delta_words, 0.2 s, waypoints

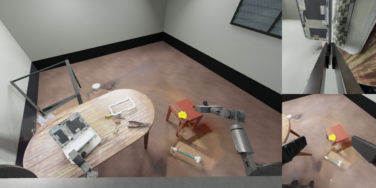R 489 831 640, -3 70 71, 100 2 2, 96. L -487 919 294, -72 46 53, 36 89 -28, 5. Base. Camera 1040, -1 72 69, 100 1 0

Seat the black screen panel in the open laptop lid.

R right 0 L left 11 up 18 away 9 tipnear 5 cw 1 tipright 5 close 5 B500500500
